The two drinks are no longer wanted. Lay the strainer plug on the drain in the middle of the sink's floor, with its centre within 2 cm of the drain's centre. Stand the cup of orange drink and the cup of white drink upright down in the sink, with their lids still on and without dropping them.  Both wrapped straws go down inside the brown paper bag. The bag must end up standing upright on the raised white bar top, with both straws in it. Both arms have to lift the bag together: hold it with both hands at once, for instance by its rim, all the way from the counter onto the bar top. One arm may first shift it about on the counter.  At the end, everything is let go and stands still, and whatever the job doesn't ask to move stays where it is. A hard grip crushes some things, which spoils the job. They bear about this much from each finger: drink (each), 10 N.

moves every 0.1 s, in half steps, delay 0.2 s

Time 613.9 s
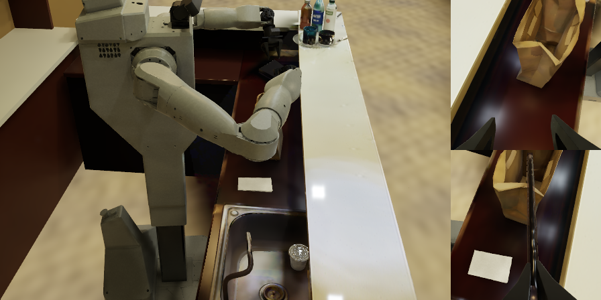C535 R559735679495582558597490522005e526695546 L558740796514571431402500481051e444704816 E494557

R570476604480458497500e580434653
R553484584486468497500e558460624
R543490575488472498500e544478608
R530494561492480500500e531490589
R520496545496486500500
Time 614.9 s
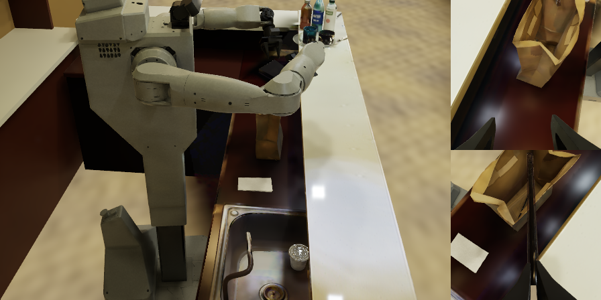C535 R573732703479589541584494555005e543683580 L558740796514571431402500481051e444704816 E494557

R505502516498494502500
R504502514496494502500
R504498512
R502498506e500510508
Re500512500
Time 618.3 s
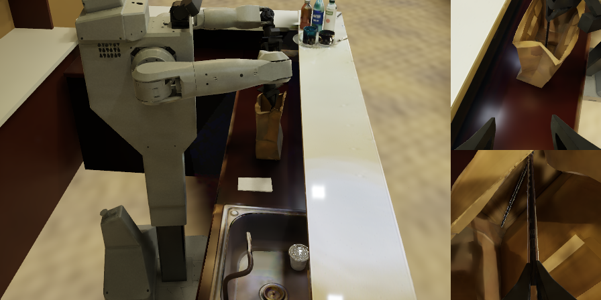C535 R554773733520598498580485558005e543685631 L558740796514571431402500481051e444704816 E494557

R500514502
R498512504
R498512504
R498512504498500498500
R498508504
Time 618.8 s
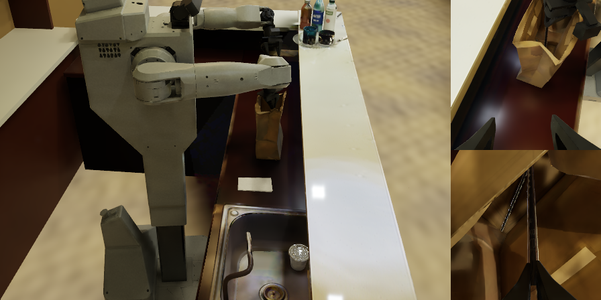C535 R554777733520598498581485557005e542690632 L558740796514571431402500481051e444704816 E494557

R498502502
hold
R500496500
R500496500
R500496500
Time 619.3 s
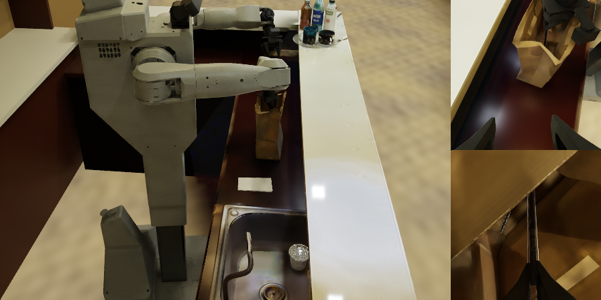C535 R554779734521598497580485558005e542691633 L558740796514571431402500481051e444704816 E494557

R500496500
R500496500
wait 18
R500498500500500500517
R500496500500500500517
R500496500500500500512
hold
hold
hold
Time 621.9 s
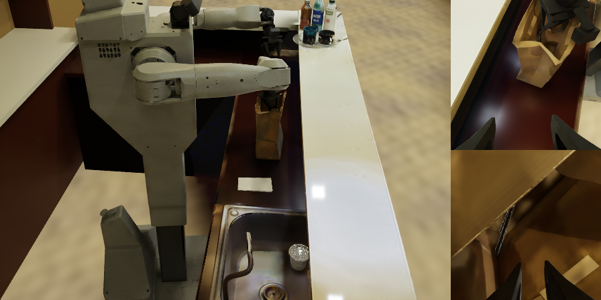C535 R554779734521598497580485558020e542691632 L558740796514571431402500481051e444704816 E494557

hold
R500468500506498504500
R500438502512498508500
R500430498512498510500
R508420496516502509500e510504448
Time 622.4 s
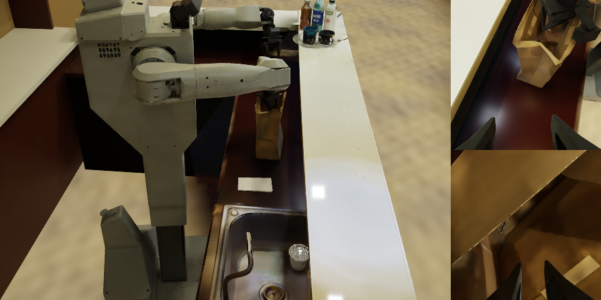C535 R553777734519598499580485558020e542691631 L558740796514571431402500481051e444704816 E494557

R502422496518502511500e508518442
R498446494516502511500 Le502482504
R488478486514510514505 L505502472502506502500e510494500
R480482493523518517505 L510504444502510502500
R470484497527522517507 L515498425502514500500
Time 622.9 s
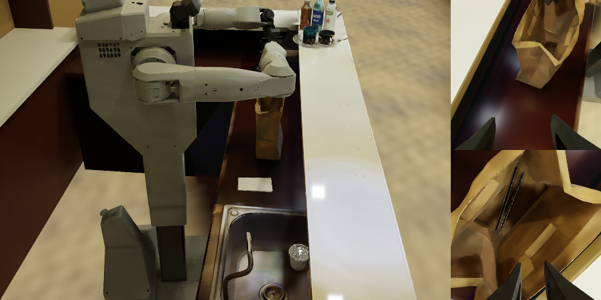C535 R555758734512598513582483554021e545690620 L558742795512571430402499481051e444705816 E494557

R480482491524524513505 L515504417500514502500
R488472494526526513506 L513514419502514504500
R482478495529528515500 L513512417500514504500
R482490493527526515506 L513508419500514502500e536516487
R474504491523524515505 L513506419500514502500e538512487
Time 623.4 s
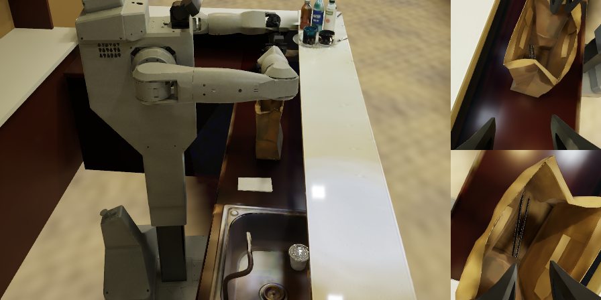C535 R548753735503593536594485531031e546690609 L561744778503573432400497492051e451711813 E494557

R470512491523524517507e488560450 L513502423502514502500
R470508491523524517505 L517498423502514500500
R472506493523524517506 L515504419502514502500
R472504495525526517500e480558455 L511512418502514504500
R476512493514514514500e495506472 L508506446500510502500e530494491
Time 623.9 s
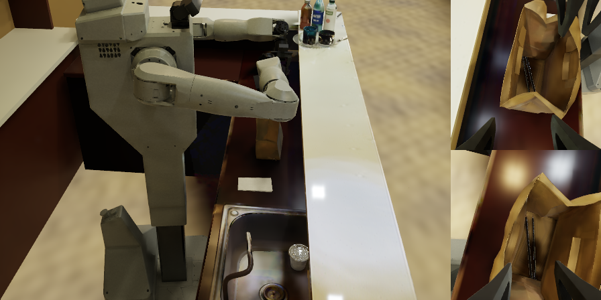C535 R544754734502586552599492510039e544701598 L564747762495575434400495502051e459716809 E494557

R480506493510510510505 L508500454498508502500e526486495
R494488498514514506505 L511494460500508500500
R490484504518516507500e493508478 L513490464502506498500
R484508495508510508500e499488484 L505496472
R488510492504508506500 L503504472500506502500
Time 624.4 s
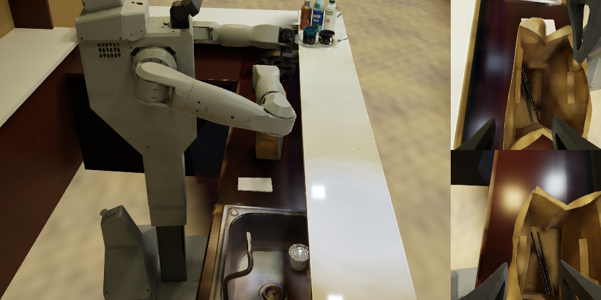C535 R541753734504577564600500494045e541709591 L566750748488575435401493511051e467718806 E494557

R494492500508508504500 L501508472502506502500e518482499
R496484504510508504500 L501506472e518476501
R494498498506506504500e498498490 L507490482500502500500
R492502498506506504500e498498490 L509484486
R492500498506506504500 L505492486500502500500
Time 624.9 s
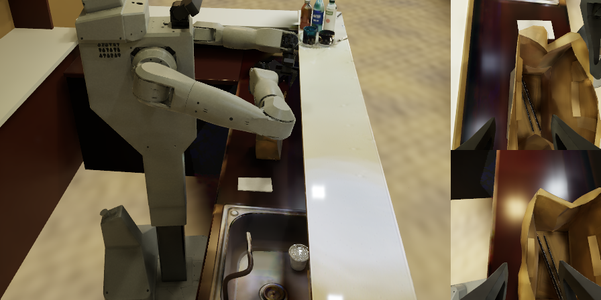C535 R538754733505573568599505487046e540711588 L566753741483575436402491515051e471718805 E494557

R494496500506506504500 L501500486500504502500e512482502
R496494500506506504500 L501502482e514478501
R494498498 L504492490
R496498498 L508484500
R500496500 L504492500
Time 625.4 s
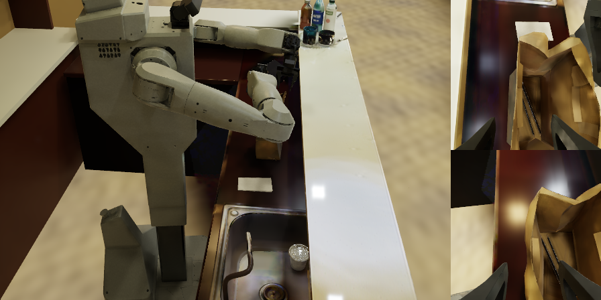C535 R536756733506571570598509484046e539712586 L567753738481575437402490517051e473716804 E494557

R500494500
R500494500
R500496500
hold
hold
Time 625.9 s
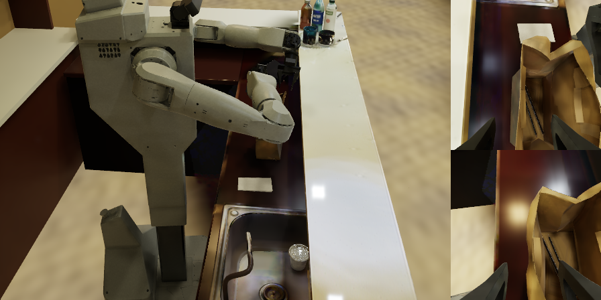C535 R536755733506571571598509483046e539713586 L567752738482575437402490517051e474715804 E494557

hold
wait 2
R500520502 L500522500502502500500
R500544504 L500546498
R498552504500502500500 L500556500502502500500
R498556502 L496554500
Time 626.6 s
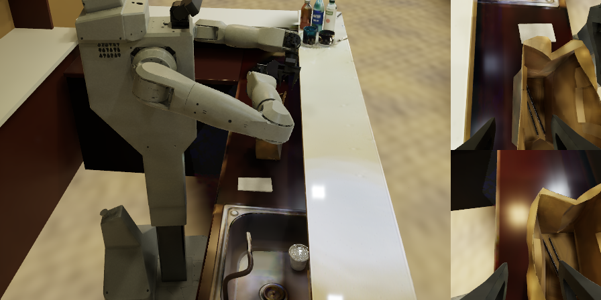C535 R537756733506570572598509483046e539714586 L568753738483575437402492517051e474716804 E494557

R496530504e486536503 L496536496
R500520504e486534503 L498528498e502492500
R498524502 L498526500e504488502
R500526500 L500520502
R502516500 L504502504
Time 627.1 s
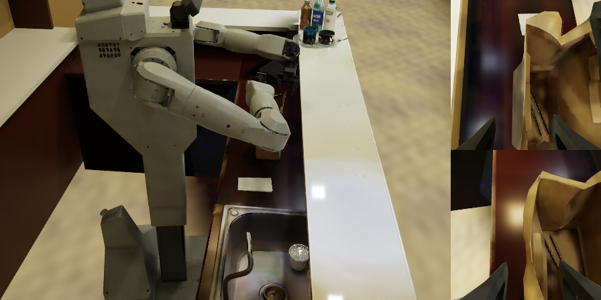C535 R536766734507570571598509482046e536721586 L567764738481576438402491518051e473718804 E494557

R502508502e490516500 L504506502
R500510502e488520500 L502510502
R498518500 L500516502
R500516500 L498516502
R502514500 L498516500e504490502
